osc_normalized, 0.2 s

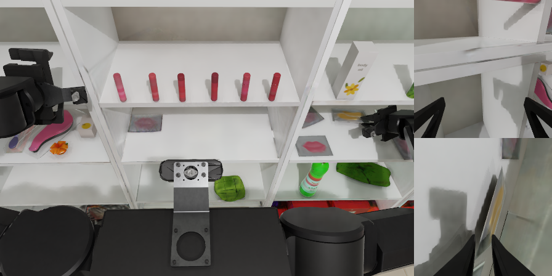R 506 -566 32, 72 32 -62, 57 25 78, 20. L 338 294 338, 93 -3 -36, -36 3 -93, 99. Camera -144 -15 715, 65 -2 -76, -2 -100 1

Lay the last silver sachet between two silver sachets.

[-0.085, -0.041, 0.022, 0.001, -0.005, -0.001, 0.57, 0.000, 0.000, 0.000, 0.000, 0.000, 0.000, -0.99]
